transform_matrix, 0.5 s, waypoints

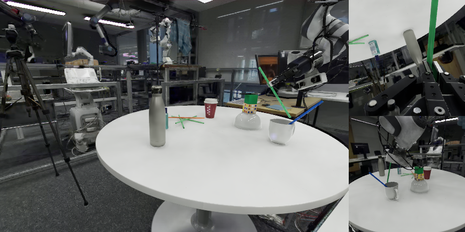R 478 -127 262, 32 82 -48, -79 51 34, 7. Camera 85 620 312, 81 -52 -26, -54 -84 1
matrix: -0.519 -0.792 0.322 0.478 -0.271 0.510 0.817 -0.127 -0.811 0.336 -0.479 0.262; gripper: 0.007

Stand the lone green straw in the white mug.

matrix: -0.311 -0.833 0.457 0.476 -0.180 0.524 0.833 -0.151 -0.933 0.176 -0.313 0.245
